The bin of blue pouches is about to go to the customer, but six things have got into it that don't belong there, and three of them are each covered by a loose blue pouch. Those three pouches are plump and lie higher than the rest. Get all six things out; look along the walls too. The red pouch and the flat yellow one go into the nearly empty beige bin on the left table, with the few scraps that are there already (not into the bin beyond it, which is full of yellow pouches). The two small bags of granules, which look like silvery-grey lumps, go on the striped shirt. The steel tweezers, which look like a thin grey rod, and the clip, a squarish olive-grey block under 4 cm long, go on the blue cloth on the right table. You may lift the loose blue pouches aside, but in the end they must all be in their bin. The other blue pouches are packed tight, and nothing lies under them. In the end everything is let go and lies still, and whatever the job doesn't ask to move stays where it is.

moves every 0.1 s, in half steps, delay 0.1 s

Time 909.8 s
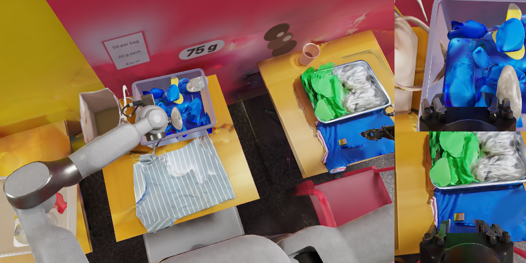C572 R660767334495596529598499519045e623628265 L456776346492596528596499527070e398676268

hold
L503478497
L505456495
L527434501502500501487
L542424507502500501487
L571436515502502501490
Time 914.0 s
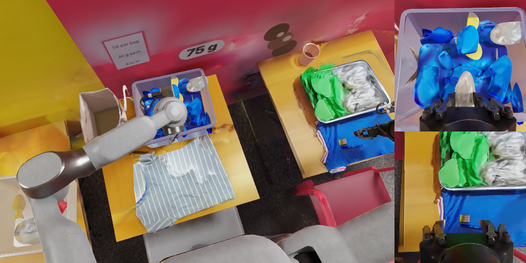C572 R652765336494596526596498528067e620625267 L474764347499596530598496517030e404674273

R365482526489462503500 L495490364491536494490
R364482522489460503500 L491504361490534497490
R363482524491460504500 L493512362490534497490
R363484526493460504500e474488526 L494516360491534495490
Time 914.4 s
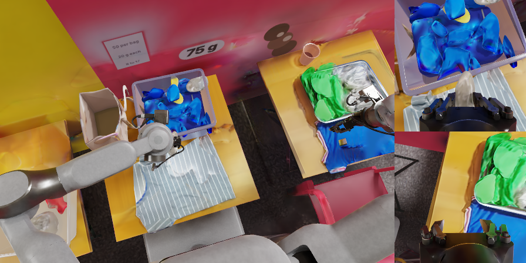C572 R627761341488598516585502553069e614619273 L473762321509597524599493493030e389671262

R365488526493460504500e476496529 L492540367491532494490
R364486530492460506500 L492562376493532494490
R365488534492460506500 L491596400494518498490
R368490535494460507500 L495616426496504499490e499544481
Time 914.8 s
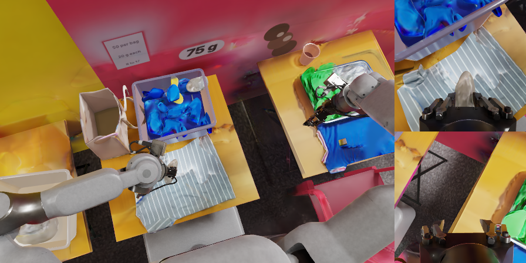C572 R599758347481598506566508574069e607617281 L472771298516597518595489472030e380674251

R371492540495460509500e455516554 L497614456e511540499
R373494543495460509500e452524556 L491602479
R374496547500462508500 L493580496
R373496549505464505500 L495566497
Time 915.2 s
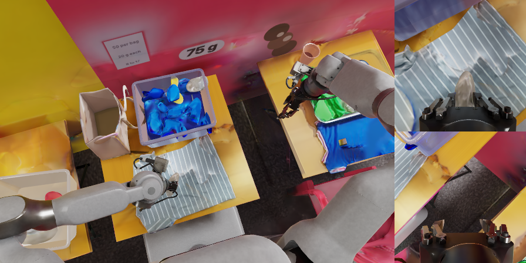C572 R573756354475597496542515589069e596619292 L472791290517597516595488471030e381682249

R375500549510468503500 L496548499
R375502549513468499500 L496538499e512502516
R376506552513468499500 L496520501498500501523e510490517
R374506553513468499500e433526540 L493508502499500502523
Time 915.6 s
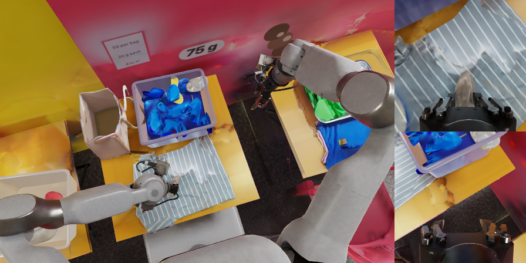C572 R547756364476597496520509598069e582622301 L472800289517597515595488471030e384685250

R379508557513468497500e432532538 L493476504499500502520
R376508560513470499500 L492452498500500500506
R376510562513470499500 L492420500
R382514564513470497500 L491406495e475440491
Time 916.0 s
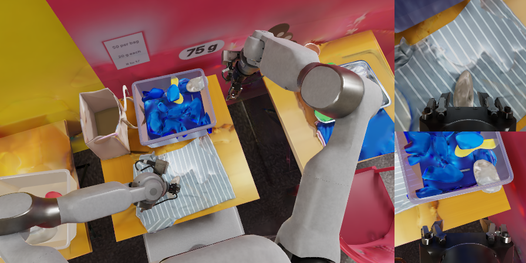C572 R522758375478597499497500600069e566628309 L471795289517597515595488471051e382681251

R388514561513470497500 L492398498e477434494
R397512561513472499500 L490400499
R418508553511478499500 L492416500
R434506545509484498500 L496430501
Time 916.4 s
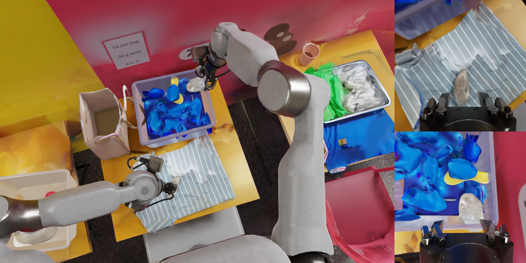C572 R501761386479598503477492597069e549637314 L469776287517597514595488471051e378670248

R466502526504492499500e482534506 L496462501
R491500512e505518503 L497484503e499484502
R501498504 L496498501e503492505
hold
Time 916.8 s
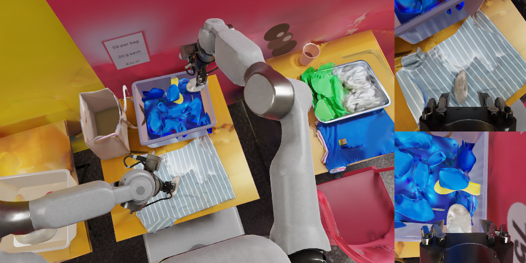C572 R494761390480598504471490595069e543643315 L469769287517597515595488471051e376665247

hold
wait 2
R504526501503502490500
R506552502503504482500
R497562495501500488500
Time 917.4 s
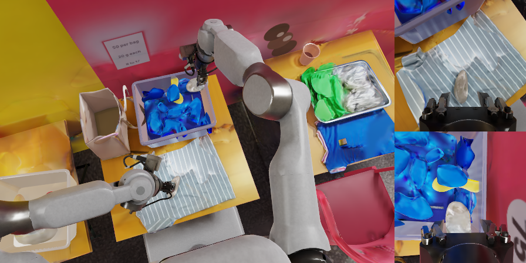C572 R495764391484599505472490596069e542645315 L469769287517597515595488471051e376665247

R498554499
R503540505
R497532503e504538501
R497524503e508532502
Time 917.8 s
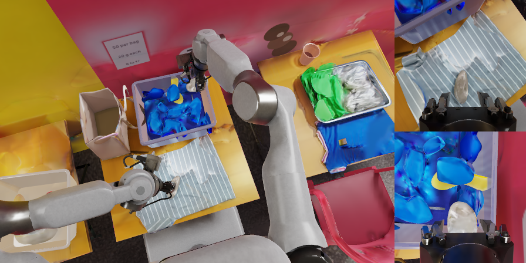C572 R495774390488599506472491596069e538652315 L469769287517597515595488471051e376665247

R496518501
R499510502500502500460
R498502501500500500460
R498500501500500500460
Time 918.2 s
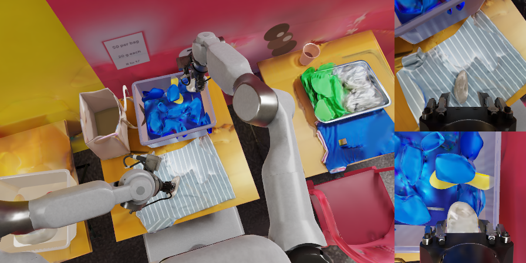C572 R495777390488599506472491596053e539656315 L469769287517597515595488471051e376665247

R496500499500500500460
R497500497500500500460
R497500497500498500460
R497500497
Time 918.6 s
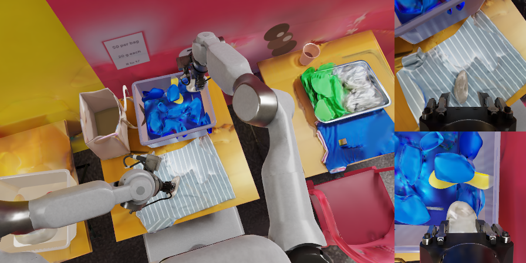C572 R495777391488599506473491596047e538657315 L469769287517597515595488471051e376665247

hold
hold
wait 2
R492496498
R485492494
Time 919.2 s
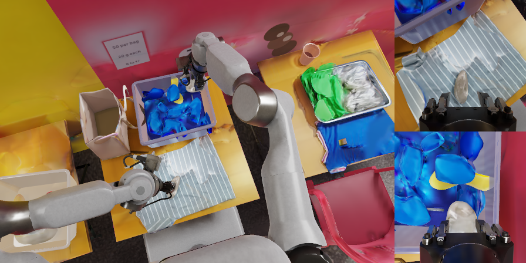C572 R494777390488599506472491596047e538656315 L469769287517597515595488471051e376665247

R481490493
R483488495
R488492499
R494494500
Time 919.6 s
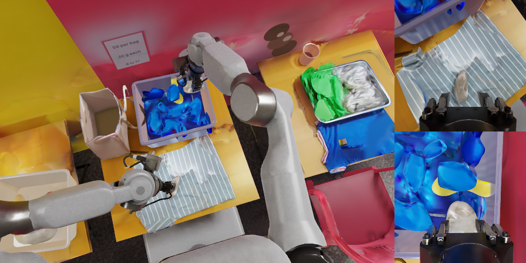C572 R491776389488599505471492595047e537655315 L469769287517597515595488471051e376665247

R499498502e508504500
R499498504e508504500
hold
R504502501
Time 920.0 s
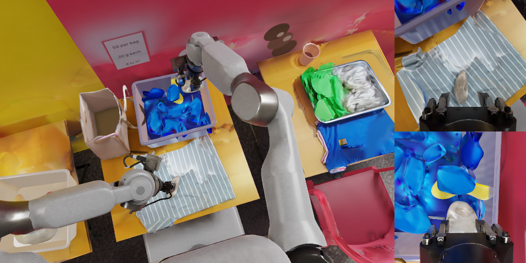C572 R490775389488599505471491595047e538655315 L469769287517597515595488471051e376665247

R503498503
hold
hold
hold
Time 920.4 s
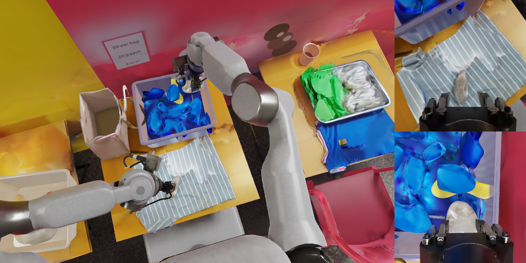C572 R491775389488599505472491595047e538655315 L469769287517597515595488471051e376665247

hold
R492486492501498502490
R482472483503494505490
R483450471504492509490
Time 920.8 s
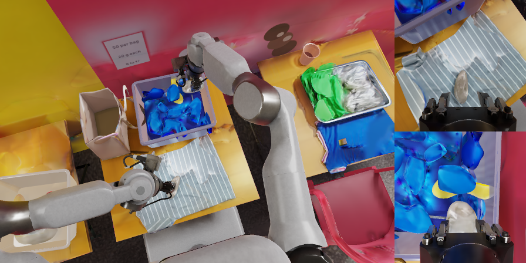C572 R490774388487599506471490595047e540652315 L469769287517597515595488471051e376664247

R492438461505494514490 Le507478514
R526436434498506514490e607422487 Le508474517
R548442405491516512490e624426477
R565464387488526505490 L495490534503492503521
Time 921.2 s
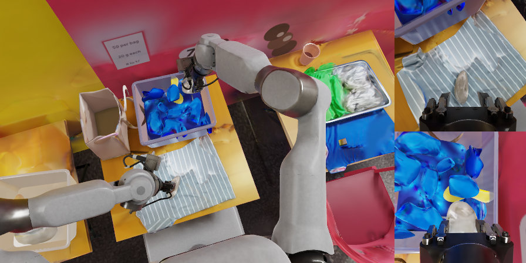C572 R493762380479597509474486596047e555638313 L469769288517597516595488471051e377662249

R569482380488532497490 L490478568506484502521
R575498373487534494490 L485466610512478501515
R575502375489536495490 L480462629514474504500
R558508367489534495490 L484462638516472502500
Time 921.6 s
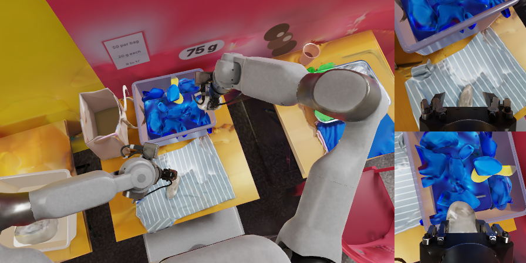C572 R509758359482598508500492600047e576628307 L467765301514597521598490481071e379660252

R540512358491532495490 L485466641516472502500
R510518354494516498490e533484476 L490472640516472502500
R483520353e503478488 L495474644516472500500e539518541
R463526360500492500490 L499480643511474497500e544526545
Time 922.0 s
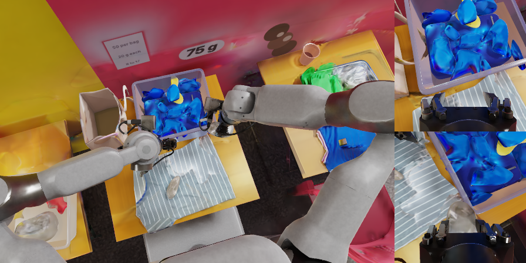C572 R516761334486599507518496598047e588627301 L465759327508594533600492499072e386660260

R450532362500492500490 L504486642507476496500
R442550367498494499490e427520541 L509490645507478498500
R444566377498494499490e399528552 L513494644507478498500
R460592402499494498490 L515502630507478498500e576532549
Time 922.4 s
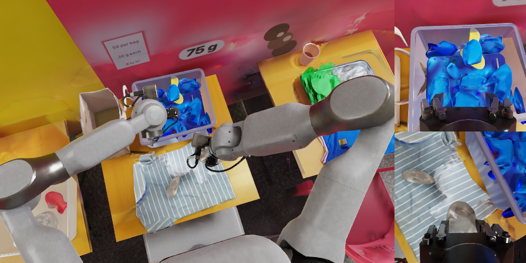C572 R506768310485599509516494599047e580630306 L467757354505592538598489514072e397665269

R471612422 L514504620507480498500e576536543
R483610454e418582534 L515506593505484497500
R492598477e432568523 L512502578505488497500
R501578496 L504498547504494499500
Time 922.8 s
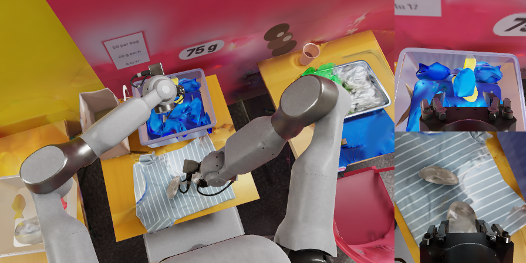C572 R500789296485599507513495599047e563644314 L471759374502591540596487525072e410671277

R503564497 L498494522
R500546500 L499492510
R501536502 L499492510
R499518502500500500523 L499492510
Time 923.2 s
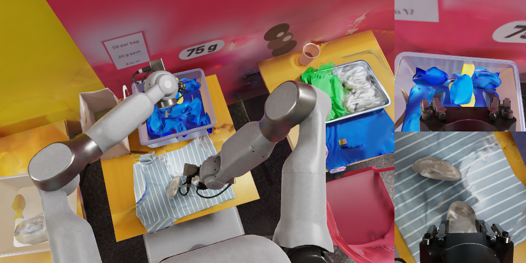C572 R500800296486599507514495599047e557652315 L471759377502591541595486527072e413671279

R500506500500500500523 L500494508
R499500498500500500521 L501496504
R499500498500500500507e489494501
Re489494501
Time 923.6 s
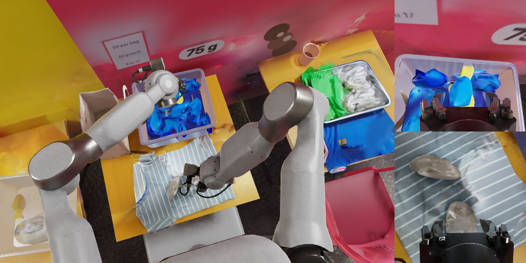C572 R500802296486599508514494599068e557654316 L471759378502591542595486527072e413671279

hold
hold
hold
R502470499 L500522506497500503500
R505440497 L503546511495498505500
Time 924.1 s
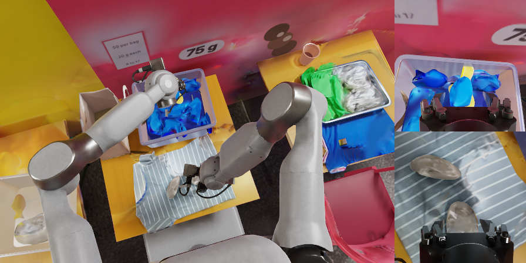C572 R500801296486599507514494599069e557652315 L471759378501591542595486527072e414671279

R505410497 L503556511495498505500
R506396493 L497556510
R504392493 L495546509
R505392491 L494542507
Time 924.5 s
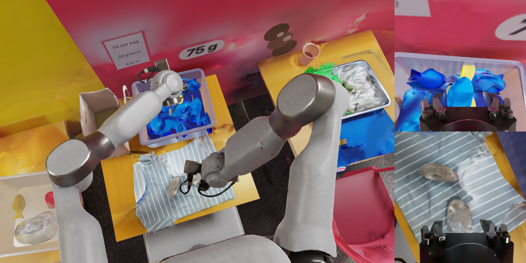C572 R502784296487599508514494599069e562638313 L472768381499592540596489527072e421674281

R504406493e511402466 L497532503
R503420495e499406465 L497526503
R504456499 L499516502499500502460
R502486499 L499508498499500502460
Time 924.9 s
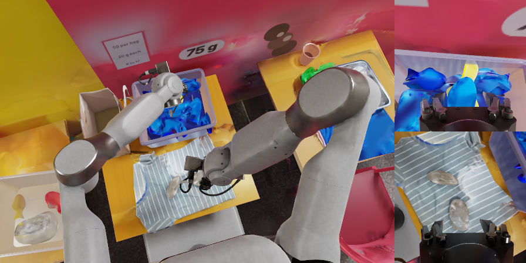C572 R502766295486599508514494599069e565621307 L472774382499592540596489528067e423677282

R503502497 L499502498499500502460
L499502498500500500460
L499502498500500500460
L501502498498500499460
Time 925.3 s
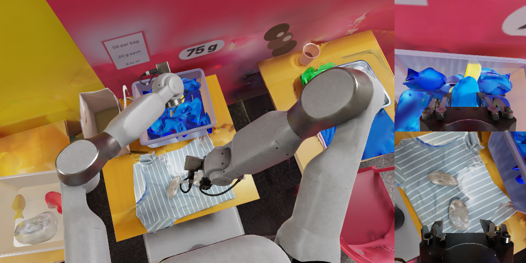C572 R502765295486599508514494599069e566619306 L472774382498592540596490528041e424677282

L501502498498500499460
hold
hold
hold
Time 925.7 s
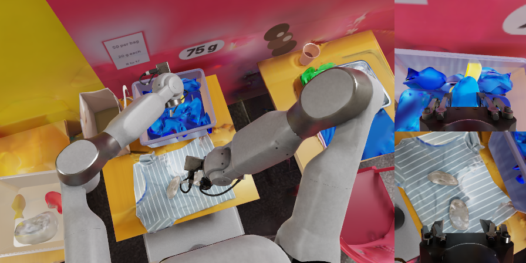C572 R502765295486599508514494599069e566619306 L472774382498592539596490528041e423677282

hold
L497480495
L494458490
L467448483
L440450478
L414480473
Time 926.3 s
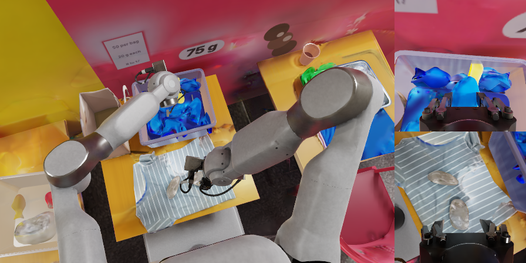C572 R502765295486599508514494599069e566619306 L467768379498592539595490528041e417674280

L412504474
L437530479e454518469
L460544485e478526480
L492544490
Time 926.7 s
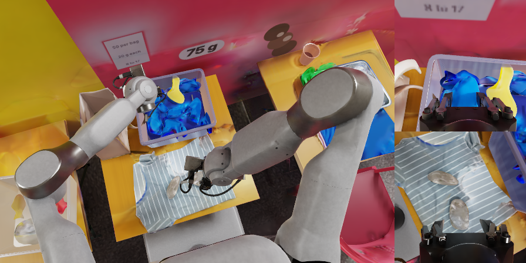C572 R502765295486599508514494599069e566619306 L451769375498592539595490528041e405674274

L495534497
L494518500502500501527
L498508499500500500527
L502502499500500500524
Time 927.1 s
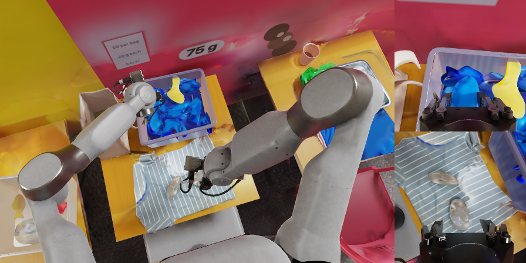C572 R502765295486599508514494599069e566619306 L450774374498592539595490528051e405677273

L500502500500500500508
L500502500
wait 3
L503478497
L506456491
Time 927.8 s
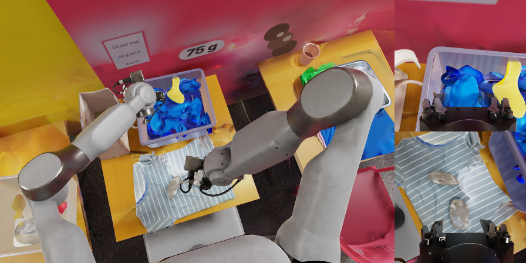C572 R502765295486599508514494599069e566619306 L451774374498592539595490528067e405676273

L531438500
L556434509
L584454518504504499514
L594474527504506499514
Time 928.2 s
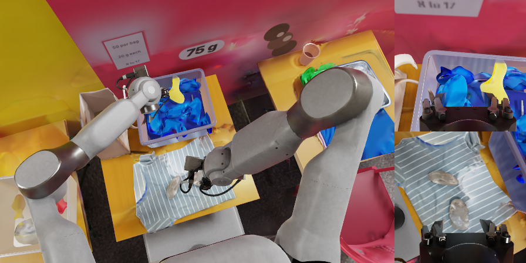C572 R502765295486599508514494599069e566619306 L457765374498592539596490528069e407673275

L579492523502504501510
L558494522
L527496514
L507498506
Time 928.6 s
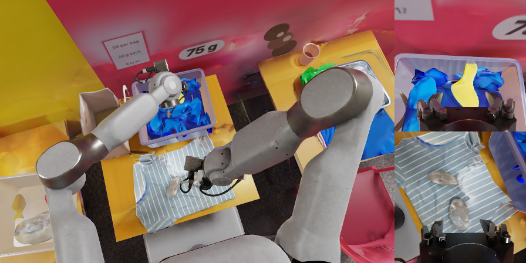C572 R502765295486599508514494599069e566619306 L473762378499591541596490525081e416673280

L495498503
L496498501
hold
hold
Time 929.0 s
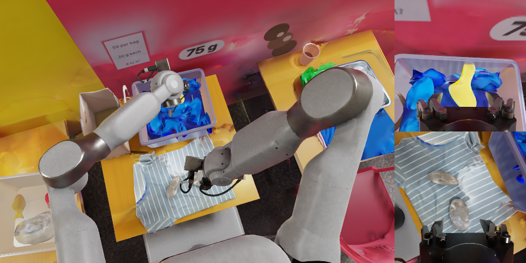C572 R502765295486599508514494599069e566619306 L473762378499591541596490525081e418673280

hold
hold
L502526509502504501500
L502550517501506502500
L499564512497504503500
